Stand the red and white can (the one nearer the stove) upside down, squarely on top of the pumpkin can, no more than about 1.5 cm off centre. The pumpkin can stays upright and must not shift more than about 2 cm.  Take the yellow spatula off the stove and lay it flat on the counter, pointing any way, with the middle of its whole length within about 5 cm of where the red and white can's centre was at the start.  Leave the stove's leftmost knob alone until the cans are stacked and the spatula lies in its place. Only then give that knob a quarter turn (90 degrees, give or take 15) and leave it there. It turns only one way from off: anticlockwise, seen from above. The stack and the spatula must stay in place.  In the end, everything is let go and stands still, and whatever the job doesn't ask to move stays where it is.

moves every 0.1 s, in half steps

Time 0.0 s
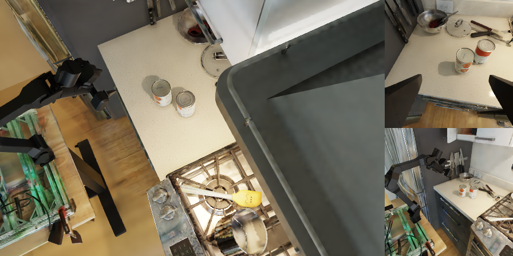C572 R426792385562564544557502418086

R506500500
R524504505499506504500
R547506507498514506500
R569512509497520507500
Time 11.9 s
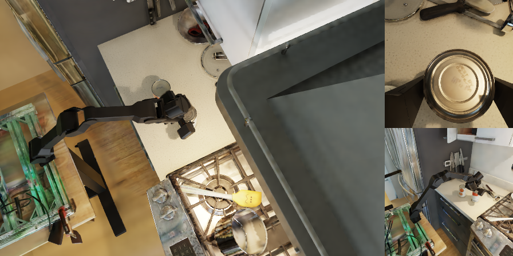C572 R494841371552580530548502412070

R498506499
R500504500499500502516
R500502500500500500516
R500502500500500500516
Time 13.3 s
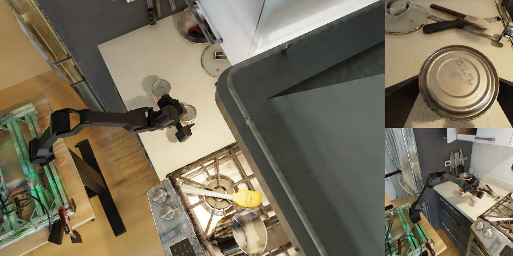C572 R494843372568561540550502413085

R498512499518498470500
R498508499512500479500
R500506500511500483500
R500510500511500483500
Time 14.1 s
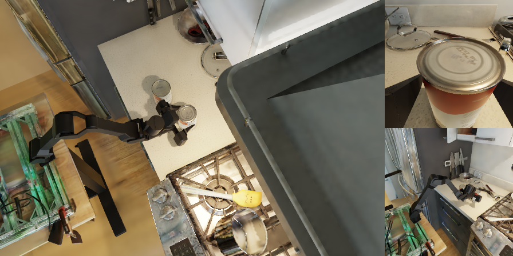C572 R494846372581534548550502414085

R499510502509498486500
R499508502510498485500
R500508500507500488500
R497508501506500490500
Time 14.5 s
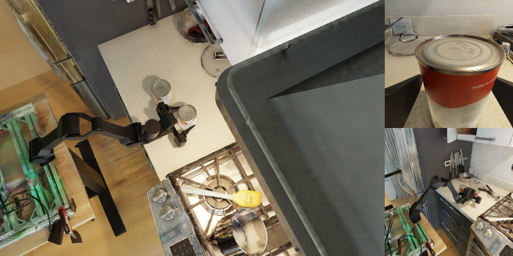C572 R495848372583523550551502414085

R498508499507500488500
R498510499508500486500
R500508500509500486500
R500508500509500488500
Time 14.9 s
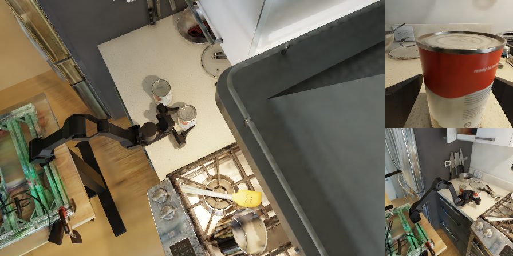C572 R494849372585513551551502414085

R500506500505500493500
hold
hold
hold
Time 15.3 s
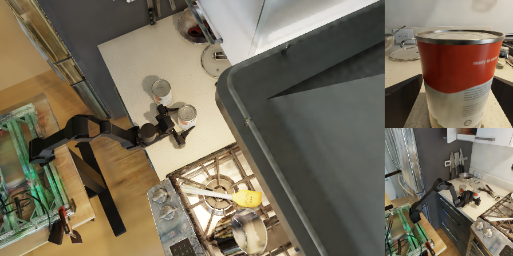C572 R494850372585510551551503414085

R499500502500500500460
R499500502500500500460
R500502500500500500460
R499504497499500502460
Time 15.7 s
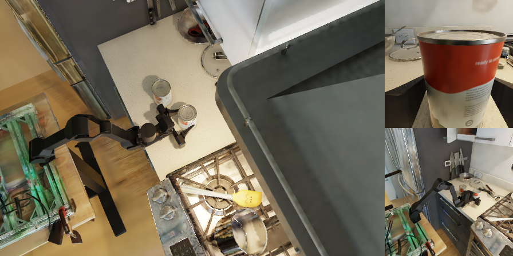C572 R494850372585510551551503414071

R500500500500500500460
R500500500500500500460
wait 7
R500484500
R500464500
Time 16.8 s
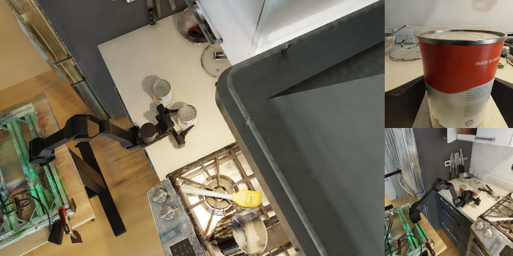C572 R494850372585512551551503414071

R491432501504500500490
R484402502510500497490
R469390503520500497490
R456394502527500497490
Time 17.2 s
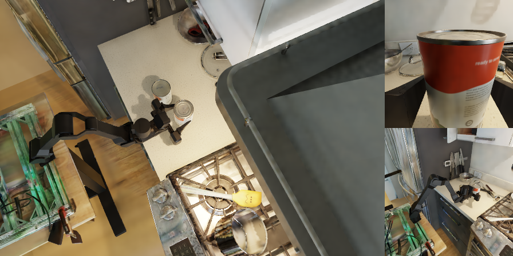C572 R490833372585508552551511415071

R448400506529500498490
R449398504529500498490
R460420504522500498490
R473442503516500498490
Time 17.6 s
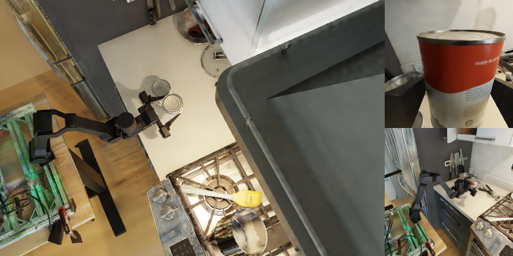C572 R481817373585499552550526418071

R487468501548498520490
R496484500583496545490
R500490500601494556490
R502492501598492557490
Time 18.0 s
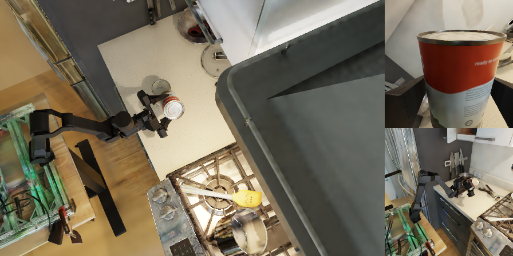C572 R480815373586498551534577446070

R502490501599492555490
R500490500599494555490
R500490500601494556490
R500490500601492556490
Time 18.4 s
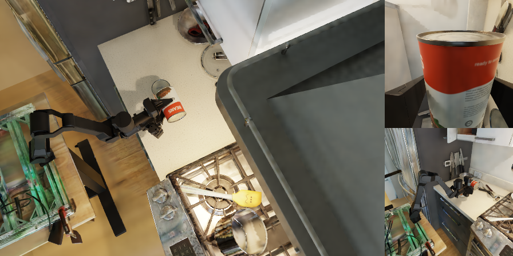C572 R480815373586498551496599510070

R502488501601492556490
R500490500598492557490
R500490500598494557490
R500490500598494557490
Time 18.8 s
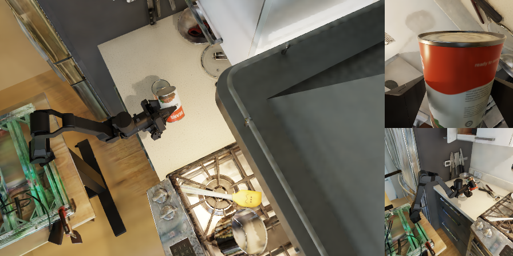C572 R480815374586500551460562568070

R500488500601494556490
R500490500601494556490
R502490501561496532490
R502492501522498510490
